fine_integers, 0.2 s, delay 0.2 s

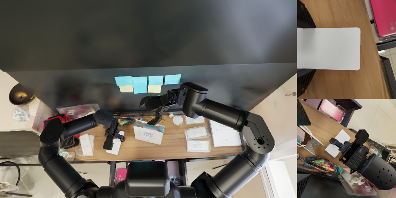R 399 11 363, -6 56 -83, 90 39 20, 93. L 353 217 42, 0 0 -100, 25 97 0, 80. Camera 39 -24 1255, 46 1 -89, -1 -100 -2
39867,1075,36253,-14164,-22968,-6547,9344,35314,21663,4199,-3897,-31171,17,7988

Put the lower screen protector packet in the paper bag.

39927,-1184,39415,-17102,-18621,-7225,9358,35332,21681,4192,-3893,-31168,17,6982
